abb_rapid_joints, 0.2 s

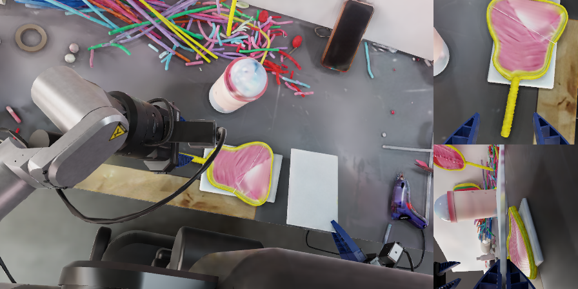R joints 33 -25 2 -69 36 -71 32, 138 -228 87, 77 61 -20, -17 -12 -98, 3. L joints 7 54 -11 -128 -107 -67 -38, 236 147 162, 11 -60 -79, -98 -18 0, 44. Camera 107 236 844, 20 -20 -96, 18 -95 24
T_ROB_R: MoveAbsJ [33.3,-25.2,1.7,-68.6,35.6,-71.2,31.9], vmax, fine, tool0;
T_ROB_R: g_MoveTo 2.8;
T_ROB_L: MoveAbsJ [6.6,53.5,-11.0,-128.5,-107.2,-66.9,-37.6], vmax, fine, tool0;
T_ROB_L: g_MoveTo 44.1;

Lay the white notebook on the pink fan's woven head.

T_ROB_R: MoveAbsJ [29.5,-26.6,5.1,-70.3,38.9,-70.1,33.8], vmax, fine, tool0;
T_ROB_R: g_MoveTo 0.0;
T_ROB_L: g_MoveTo 44.3;
